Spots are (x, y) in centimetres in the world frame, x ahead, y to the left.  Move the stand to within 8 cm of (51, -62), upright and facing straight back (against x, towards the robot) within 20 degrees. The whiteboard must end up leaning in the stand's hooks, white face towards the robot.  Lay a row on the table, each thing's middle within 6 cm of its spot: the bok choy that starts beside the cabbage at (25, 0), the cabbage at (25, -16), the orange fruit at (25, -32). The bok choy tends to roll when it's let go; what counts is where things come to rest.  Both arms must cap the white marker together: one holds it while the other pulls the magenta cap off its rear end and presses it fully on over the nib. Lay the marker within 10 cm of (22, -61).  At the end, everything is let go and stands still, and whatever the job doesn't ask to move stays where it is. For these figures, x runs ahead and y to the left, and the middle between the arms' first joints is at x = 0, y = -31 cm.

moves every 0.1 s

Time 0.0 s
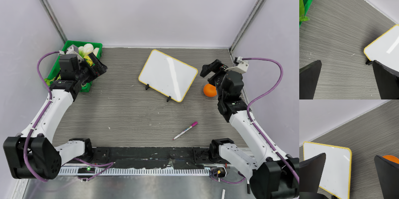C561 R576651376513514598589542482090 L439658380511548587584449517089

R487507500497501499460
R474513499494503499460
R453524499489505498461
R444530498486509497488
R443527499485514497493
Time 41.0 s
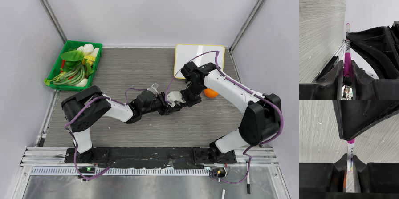C561 R551683344479597490464502593009 L540679340590526535524404511011

R497500499 L494499498
R497500499 L494499498
R497500499 L494499498
R498500499 L494499499
L496500500
R502500501 L498500501
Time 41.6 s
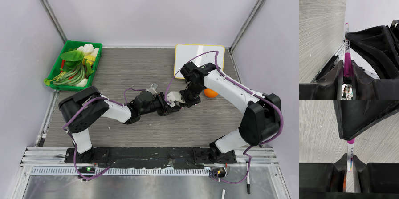C561 R550683343477597488463502593009 L539679339590526535524404511011

R503500502
R503500502
R503500502
R503500501
R503500501 L499501500500499501515
R503500501 L499501500500500501515
R503500501 L486497495500500500514
R507500504502501496492 L474494488
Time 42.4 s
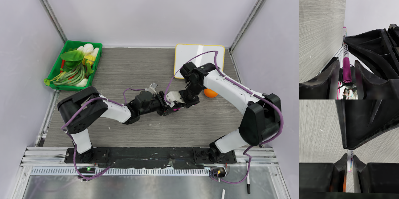C561 R548683342474596487462502593009 L537678340589526538524404511025

R509501505503501495492 L462492485501503502500
R509500505503501495492 L458489488503504503500
R517506505502509493492 L458490495510507508500
R524512505501518491492 L459497497515511513500
R535523503500532488492 L459502499518514518500
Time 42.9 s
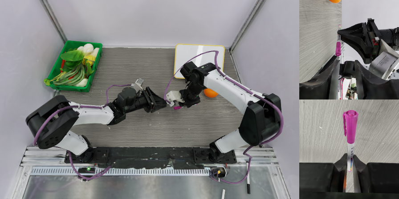C561 R551683344477597490469502595009 L521668342587523543525403500025

R546533500499543486492 L459507499519515521500
R553540498498551484492 L459509498519516522500
R554540499499555483492 L460507498520517522500
R551540501500556483492 L461502500521518521500
R549543501499556483492 L462496501522519520500
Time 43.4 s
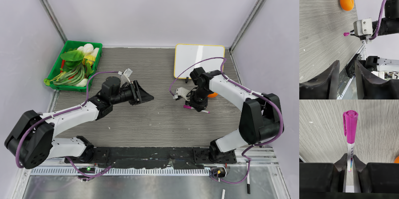C561 R568695343490599498527505596009 L503666347584531544545414475025

R538540499498544487492 L463494501522519520500
R528536497499533491492 L463494500521519519500
R518529496500522494491 L463495499520520519500
R513527496500517496491 L462495500520520519500
R511524495499513497491 L475499495514517514500
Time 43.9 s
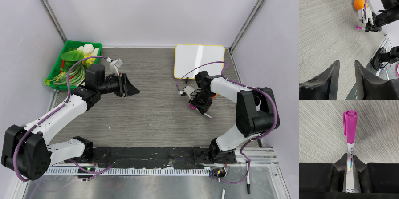C561 R575704344497600501558502582009 L487661354581538545558436449025

R510521493498511497491 L489502489507515508500
R508516492497508497491 L501505485502513504500
R507512492497506497491 L505503487499511501500
R507511491497504497491 L505501490499509500500
R508510491497503497491 L506499491499508499500
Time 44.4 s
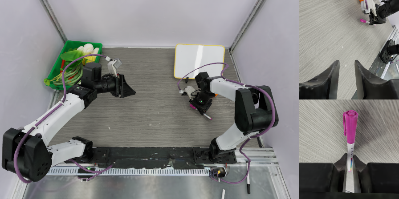C561 R575706344496600502562501578009 L484662352582541541558442442025

R508510490496503497491 L506498494499507499500
R508510489496503497491 L505498496499505499500
R507509490496502497491 L504499498499503499500
R504505493498502498491 L502501498
R502502498
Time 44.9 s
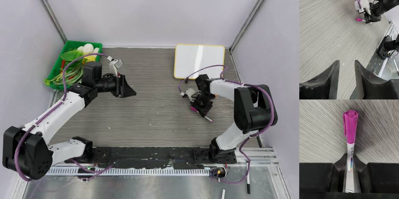C561 R577709342499600498564502577009 L485661351584540536554442439025

hold
hold
hold
hold
hold
R499499499500499500540 L488501511503496501540
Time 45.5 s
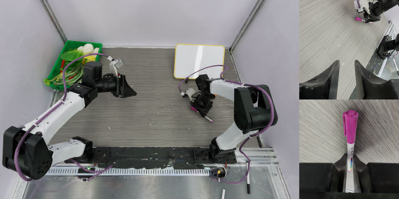C561 R577709342499600499565501576011 L485661351584540536553441439030

R499499500500499500540 L477501522507494502540
R500497500500499500540 L459502540513489504540
R500494500500499500540 L446501553518487506527
R500488500500500501540 L440499559522486507522
R499482501501500501527 L439496561524487508511
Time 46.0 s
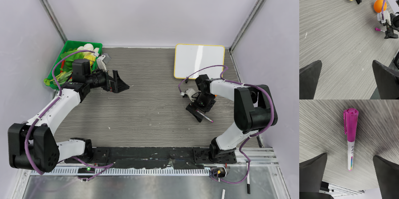C561 R577709341499600498565502576087 L468664366575539553566451443089

R500466505503506503500 L440492562527488509500
R501450511507512506500 L440488564528488509500
R508445530514523508500 L439485566529488510500
R514448543518531509500 L438483567528487510500
R519456551519537510500 L437482567520488512500
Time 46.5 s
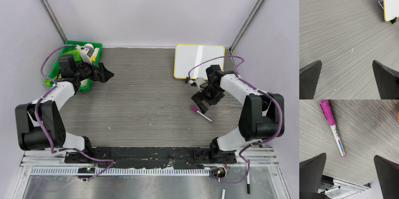C561 R582695349497599512580496559088 L446667389560532573580470448089

R520461556519539510500 L436482566512489513500
R520463560521539510500 L434482566505488514500
R520464565522539510500 L431490562499487514500
R516479562523538510500 L431502556493486513500
R512492558524538510500 L430511552489485513500
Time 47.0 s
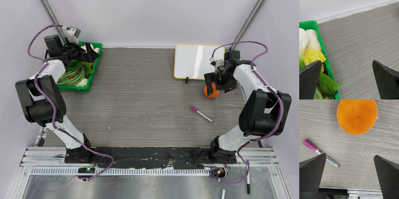C561 R592685366500594534599495513088 L423661416546533582589485456089

R506504545521531508500 L431514551488485513500
R502511535517524506500 L431514550487484513500
R502510523512515504500 L442519552487484512500
R502504519509509502500 L452525554486484512500
R502498516507505500500 L469528541487486510500
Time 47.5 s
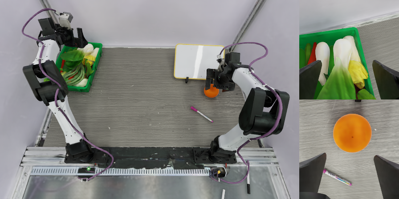C561 R592689373504590544599501490088 L404663439529544585595494470089

R502496514506503499500 L480528528488488508500
R502496511505502499500 L492521508490492505500
R502497510504501499500 L495508501494494504500
R501498509503500499500 L493500497497496503500
R501499506 L491497498499496503500
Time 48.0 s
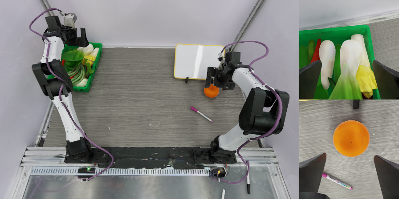C561 R592688376505588548599501487088 L401671446521554582597496478089

R500499504 L492495499500497503500
R499498502 L492495499500497503500
R499498501 L493494499500498502500
R499498501 L494495500
R500498501 L496496500
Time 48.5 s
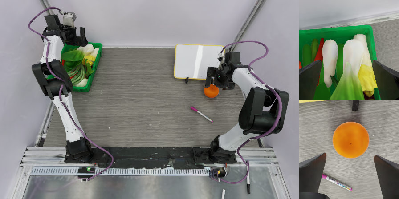C561 R593689376506587548599501487088 L399670446518554582598498480089

R500498501 L498500499
R500498501 L499503499
R500498501 L500503499
R500498501 L500503499
R500498501 L500503500
R500498501 L501502500
R500498501 L501502500
R500498501 L501502500
R500498501 L500502500
R500498501 L500502500
L500502500
L501502500
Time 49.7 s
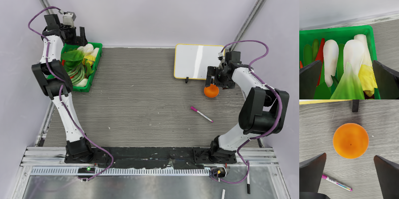C561 R593688377506587549599501487088 L399669446518555582598499480089

L501502500
L501502500
R500512501 L507509503
R500524503 L513517505498500500500
R501536505 L514526508
R501544505 L515532511497499500500
R500537501 L512526510
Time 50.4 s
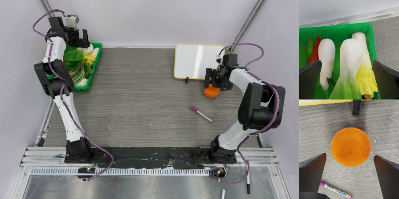C561 R593696379506588548599501487088 L402676447518557580598498479089

R500531502 L508523511
R500525504 L503516510
R501526504 L501512511502498501500
R500526500 L502510509
R500520497 L503512509
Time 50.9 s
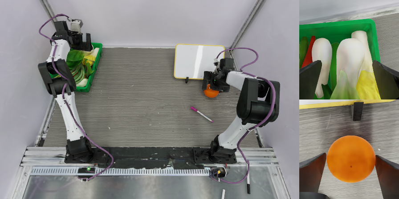C561 R593703381506587549599501487088 L402683449518559579598498479089

R500513496 L504509509
R500509496 L504507509501499501500
R499509495 L504506509
R499509494 L504505509
R499506496 L504501510
